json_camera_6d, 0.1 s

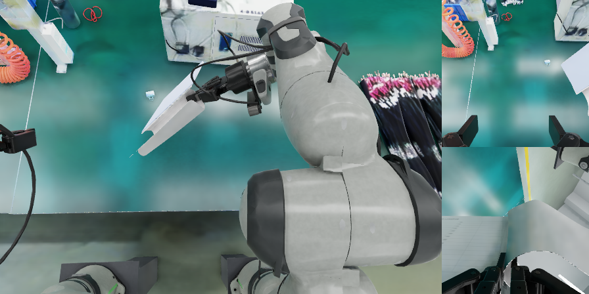R -79 -134 771, -90 34 26, -6 51 -86, 11. L -410 -27 544, -8 -24 97, 100 0 9, 88. Camera 1047, 8 -28 -96
{"right": {"position": [-0.079, -0.134, 0.771], "rotation": [0.425, 0.788, 0.445, -0.057, 0.515, -0.856], "gripper": 0.011}, "left": {"position": [-0.410, -0.027, 0.544], "rotation": [0.018, -0.972, -0.236, 0.996, -0.003, 0.085], "gripper": 0.088}}

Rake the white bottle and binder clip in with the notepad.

{"right": {"position": [-0.055, -0.131, 0.763], "rotation": [0.560, 0.729, 0.393, -0.117, 0.540, -0.833], "gripper": 0.000}, "left": {"position": [-0.410, -0.027, 0.544], "rotation": [0.018, -0.972, -0.236, 0.996, -0.003, 0.085], "gripper": 0.088}}
